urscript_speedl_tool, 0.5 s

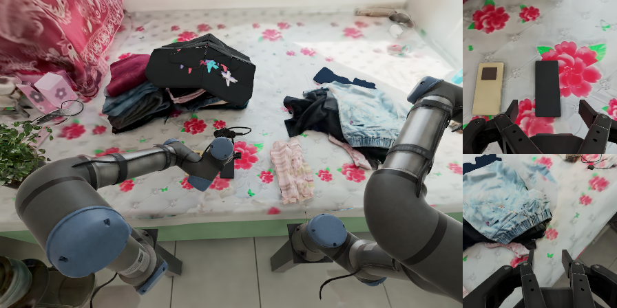R 767 591 510, 29 90 32, 74 0 -67, 43. L -27 853 542, 1 89 46, 100 1 -4, 87. Camera 992, 0 84 55, 100 0 0

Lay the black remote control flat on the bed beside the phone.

speedl(in_tool([0.000, 0.000, 0.000, 0.00, 0.00, 0.00]), a=5) # right
rq_move(129) # right
speedl(in_tool([-0.015, -0.039, -0.140, -0.01, -0.14, 0.00]), a=5) # left
rq_move(1) # left
